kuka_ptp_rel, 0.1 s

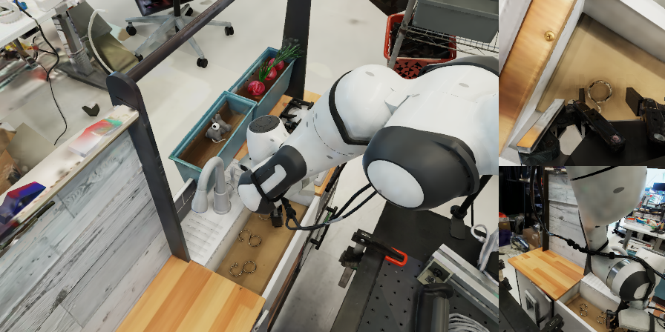R joints -11 77 -9 -77 9 148 -55, 586 -214 -69, -13 -4 -99, -55 84 4, 59. Camera 342 324 834, 34 -55 -76, -85 -53 0

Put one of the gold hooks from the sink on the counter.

PTP_REL {A1 -0.10, A2 0.76, A3 -0.02, A4 1.00, A5 0.00, A6 -0.22, A7 0.04}
GRIP(58.6)
